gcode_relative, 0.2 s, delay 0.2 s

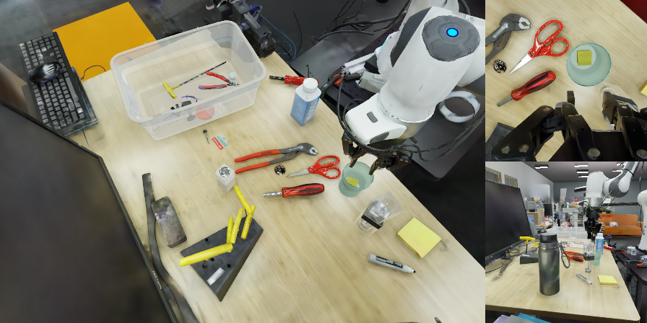R 420 147 165, 2 1 -100, -41 91 0, 39. Camera 824 214 786, -30 -36 -88, -75 66 -2

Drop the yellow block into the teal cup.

M2
